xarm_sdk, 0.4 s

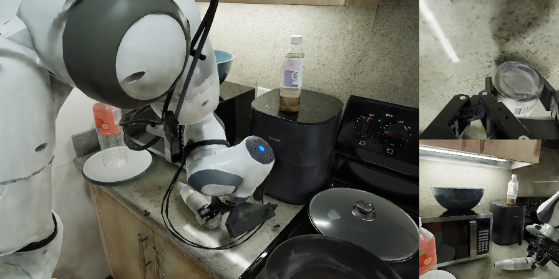R 490 49 32, 13 45 -88, -96 29 1, 54. Camera -13 -332 618, 70 54 -46, 61 -79 0
arm.set_servo_cartesian([489.6, 49.3, 31.8, 179.1, 28.1, -107.5])
arm.set_gripper_position(524)

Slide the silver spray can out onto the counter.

arm.set_servo_cartesian([479.0, 39.2, 27.2, 179.9, 27.1, -102.5])
arm.set_gripper_position(138)
